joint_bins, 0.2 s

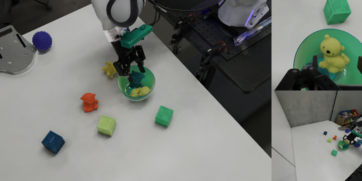R joints -45 42 30 -124 27 142 29, 498 -12 112, -3 62 -78, 95 26 17, 67. Camera 858 491 1042, -29 -42 -86, -82 58 0

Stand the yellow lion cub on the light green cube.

128 129 128 128 128 129 128 198
